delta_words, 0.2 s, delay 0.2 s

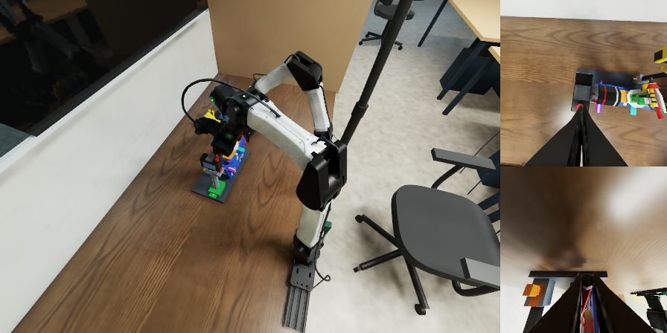R -14 753 759, -20 86 -47, 93 1 -37, 15. L -109 527 476, -48 87 12, 26 1 97, 0. Camera 782, 0 79 62, 100 0 0

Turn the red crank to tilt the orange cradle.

R right 11 up 27 near 3 tipaway 1 tipright 1 close 2 L right 0
